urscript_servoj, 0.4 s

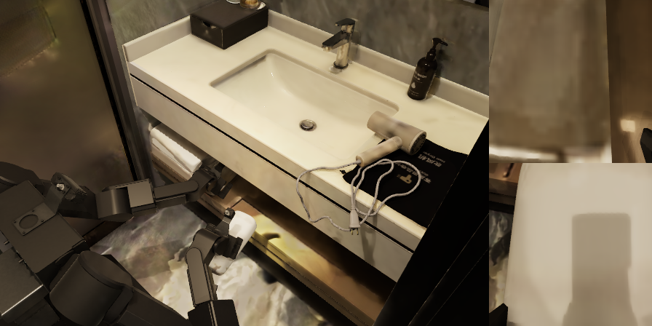R joints -29 40 50 -119 -37 -43 69, 536 -183 -333, 60 14 -79, 22 -97 0, 78. L joints 43 5 -37 50 6 37 -58, 743 77 -415, 62 23 -75, 11 -97 -21, 99. Torso joints 260. Base. Camera 42 -709 760, 52 47 -71, 68 -74 0
servoj([-0.4984, 0.7023, 0.8766, -2.0749, -0.6431, -0.7588, 1.1967]) # right
rq_move(57) # right
servoj([0.7501, 0.0897, -0.6444, 0.8783, 0.1092, 0.6430, -1.0154]) # left
rq_move(2) # left
set_torso([0.260])
set_base([0.000, 0.000, 0.0000])

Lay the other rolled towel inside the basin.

rq_move(159) # right
servoj([0.7503, 0.0911, -0.6444, 0.8779, 0.1128, 0.6418, -1.0146]) # left
rq_move(112) # left
set_base([0.000, 0.000, -0.0004])
